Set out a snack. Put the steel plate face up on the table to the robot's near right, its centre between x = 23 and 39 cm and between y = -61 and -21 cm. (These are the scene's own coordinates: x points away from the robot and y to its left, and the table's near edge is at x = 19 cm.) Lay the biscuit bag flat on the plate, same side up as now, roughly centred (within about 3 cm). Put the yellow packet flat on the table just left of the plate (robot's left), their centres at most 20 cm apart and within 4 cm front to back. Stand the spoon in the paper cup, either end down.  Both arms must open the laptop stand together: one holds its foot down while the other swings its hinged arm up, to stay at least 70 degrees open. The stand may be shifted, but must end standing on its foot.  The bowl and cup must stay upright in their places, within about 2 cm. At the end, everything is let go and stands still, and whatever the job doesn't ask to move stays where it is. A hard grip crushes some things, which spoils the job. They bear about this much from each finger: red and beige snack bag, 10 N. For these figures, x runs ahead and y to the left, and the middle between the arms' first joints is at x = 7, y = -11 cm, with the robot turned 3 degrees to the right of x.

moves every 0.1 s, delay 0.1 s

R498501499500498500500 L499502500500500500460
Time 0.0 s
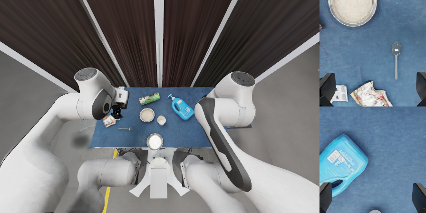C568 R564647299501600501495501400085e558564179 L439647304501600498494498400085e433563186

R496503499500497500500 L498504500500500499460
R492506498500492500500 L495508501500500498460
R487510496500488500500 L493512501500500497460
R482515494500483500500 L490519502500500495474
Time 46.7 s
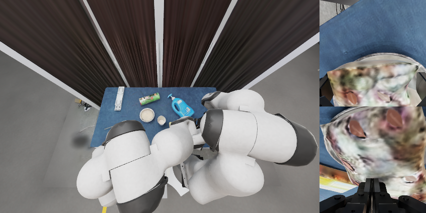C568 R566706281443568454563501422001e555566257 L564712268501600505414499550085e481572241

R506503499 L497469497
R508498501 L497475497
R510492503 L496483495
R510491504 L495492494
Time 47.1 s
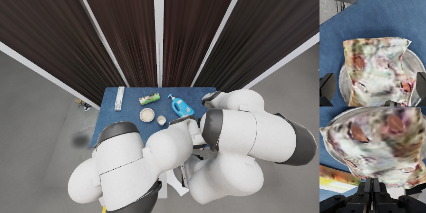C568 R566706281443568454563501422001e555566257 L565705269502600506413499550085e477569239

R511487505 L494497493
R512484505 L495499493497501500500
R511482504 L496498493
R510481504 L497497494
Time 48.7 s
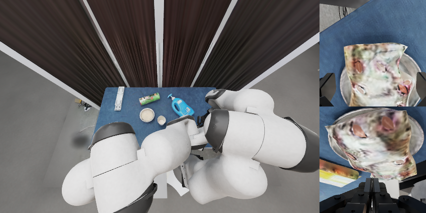C568 R571700284444568453565500424001e557565255 L563703267502600504414500551085e475567238

L502502500
R500502498 L502502500
R500503498 L502502500
R500503498 L502502500
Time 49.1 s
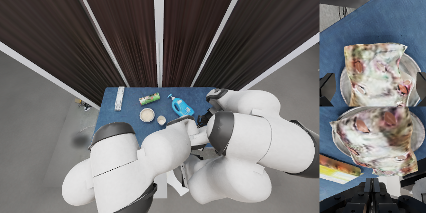C568 R571699284443568454564501423001e558564253 L563703267502600504414500551085e475567238

R500503498 L502502500
R500503498 L502502500
R500503498 L502502500
R500503498 L502501500
R500503498 L502501500
R500503499 L502500500
R501503499 L502500501
R501503500 L502500501
R501503500 L502500501
R501502501 L502500501
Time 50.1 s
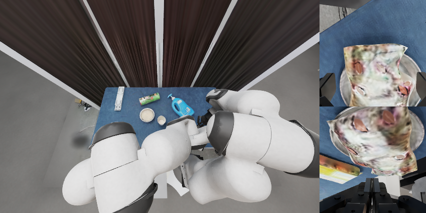C568 R571699284443568453564501423001e558564253 L563704267502600504414500551085e475567238

R501502501
R501501502
R501501502
R501500503
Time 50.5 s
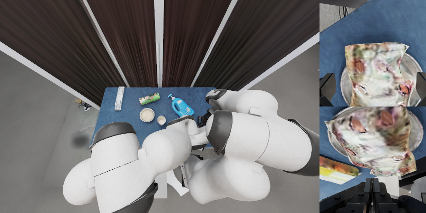C568 R571699283444568453564500424001e557564254 L564704267502600504414500551085e475568239

R501500503
R500500502 L497498501500499500500
R500500502 L495497503500498500500
L490493507500495500500
L485490510499493500500
L477484514499490500500
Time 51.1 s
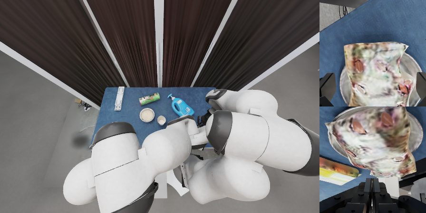C568 R571700284444568453565500424001e557564254 L563704268502600503413500550085e475567239

L469479517499488500500
L460472520499486500500
L453468521499485500500
L449466520499484500500
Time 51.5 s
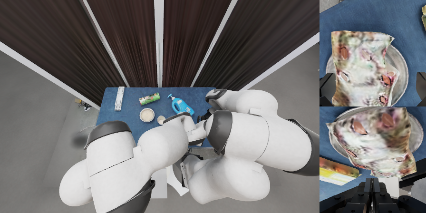C568 R571700284444568453565500424001e557564254 L559701274502600502409501541085e472566239

L448465519498483500500
L447467517498483500500
L448469516498483500500
L447472515498483500460
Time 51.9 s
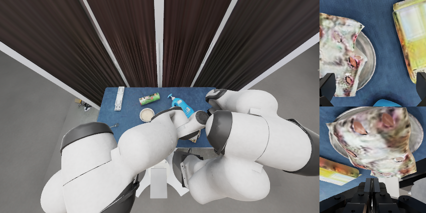C568 R571700284444568453565500424001e557564254 L548693282502600501404502527085e463562237

L446475513498482500460
L445479511498482500460
L443482509498482500460
L442485508498483500473
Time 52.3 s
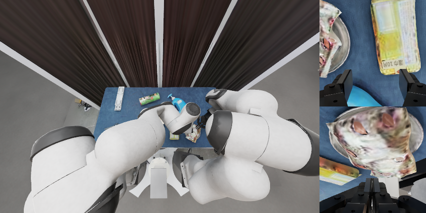C568 R571700284444568453565500424001e557564254 L537688289502600499401502511045e455559235

L441488506498483500484
L441489505498483500500
L441490504498483500500
L442490503498482500500
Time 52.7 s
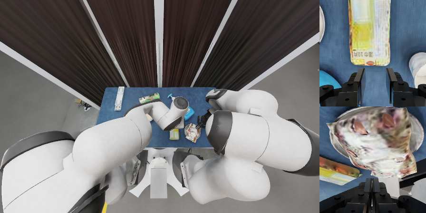C568 R571700284444568453565501424001e557564254 L523686294502600497400502496024e447557233

L442490503498482499500
L442490503498482499500
L443491502498483499500
L443492501498483499500
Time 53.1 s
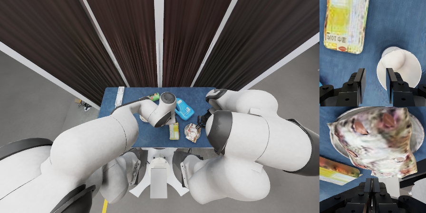C568 R571700284444568453565501424001e557564254 L508685299502600496402501480024e441556230

L444493499498483498500
L444494498498482498500
L444495496498482497500
L445497494497482496500
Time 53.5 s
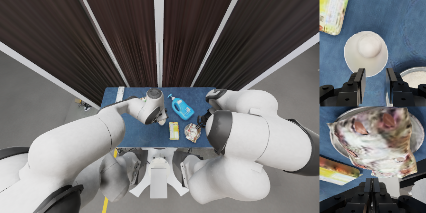C568 R571700284444568453565501424001e557564254 L494684303504600494406502465024e435555227

L446498492497482496500
L447499491497482495500
L448499490497483495500
L449500490497483494500
